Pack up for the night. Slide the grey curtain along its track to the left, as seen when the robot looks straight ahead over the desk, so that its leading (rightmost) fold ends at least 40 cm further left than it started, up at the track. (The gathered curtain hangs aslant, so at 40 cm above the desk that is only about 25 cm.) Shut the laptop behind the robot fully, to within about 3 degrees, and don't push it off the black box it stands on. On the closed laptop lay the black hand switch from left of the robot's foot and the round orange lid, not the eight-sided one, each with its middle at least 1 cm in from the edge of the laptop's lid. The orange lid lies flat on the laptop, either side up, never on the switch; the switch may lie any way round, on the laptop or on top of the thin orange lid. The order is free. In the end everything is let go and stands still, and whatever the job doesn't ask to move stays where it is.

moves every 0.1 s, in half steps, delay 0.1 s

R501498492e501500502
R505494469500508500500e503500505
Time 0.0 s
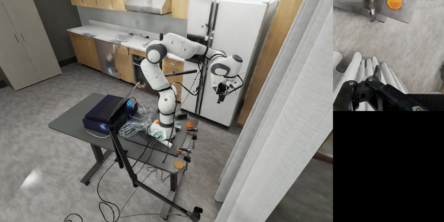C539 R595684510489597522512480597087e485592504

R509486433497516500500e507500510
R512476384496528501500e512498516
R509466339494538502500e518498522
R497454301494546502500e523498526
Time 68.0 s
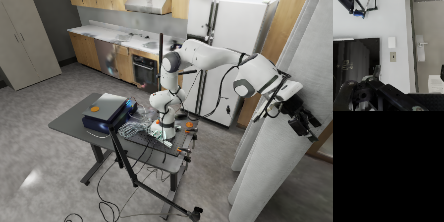C539 R629611349564554445565500576087e520594476

R559486598498498497500
R552488588
R557490595
R559492598496498498500
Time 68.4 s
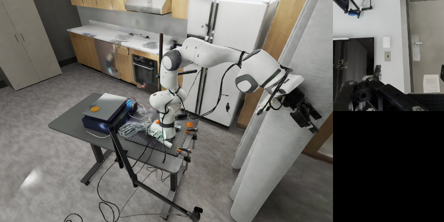C539 R636610358565554446564500577087e520593480

R552494588
R558494593
R560496599499496498500
R555498589
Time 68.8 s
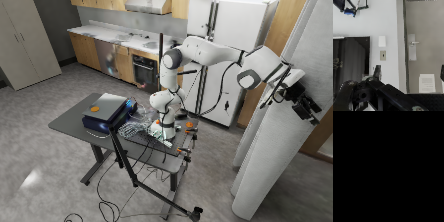C539 R642609367565554446563500577087e520593483

R560498595
R561498601499496498500
R553500590
R559500598
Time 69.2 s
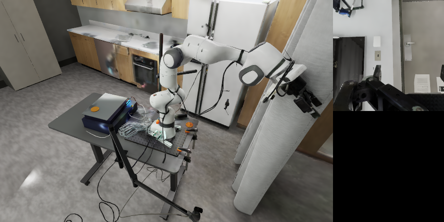C539 R648608376566554448562500578087e520592485

R561500601498496497500
R555500589
R559500598498494497500
R561498601498494497500
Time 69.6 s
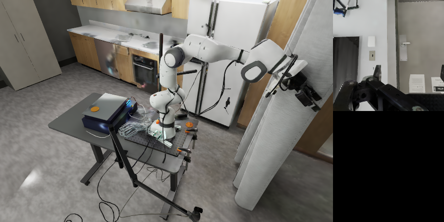C539 R655608385566554449561500579087e521592487

R554498591
R557498595
R555498589
R554498587499496498500
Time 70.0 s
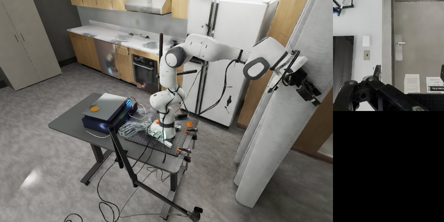C539 R661608394567554449560501580087e521592488

R546498575
R541498569
R538496561
R536496558
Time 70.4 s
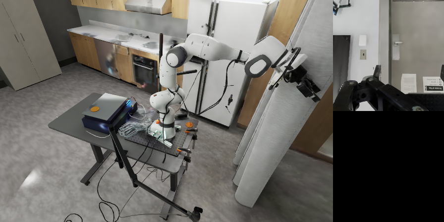C539 R665608400568553449559501580087e522592489

R535496556500496497500
R535496553
R535496553
R534496552
